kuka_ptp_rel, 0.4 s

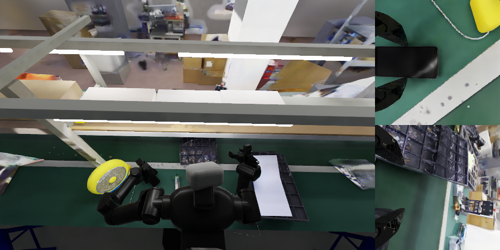R joints -4 -7 -16 -134 37 72 67, 483 -332 226, 78 22 -59, 27 -96 -1, 92. L joints 12 61 -9 -108 139 18 74, 293 377 19, 0 0 -100, 76 -65 0, 74. Camera -111 77 1307, 62 -1 -78, 1 -100 2

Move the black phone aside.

L: PTP_REL {A1 -2.92, A2 0.43, A3 -4.19, A4 2.01, A5 0.11, A6 -2.34, A7 -1.82}
L: GRIP(32.7)
